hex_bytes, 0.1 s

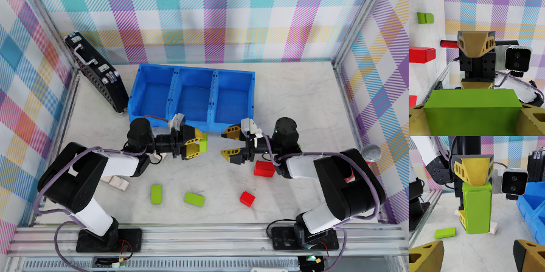R 45 772 415, -100 4 6, 6 7 100, 60. L -28 770 418, 100 4 4, 3 -100 7, 63. Camera 950, -2 87 50, 100 2 0

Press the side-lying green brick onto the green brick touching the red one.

7F77FE8258097FD8035FF8048047FF7F9805805C58
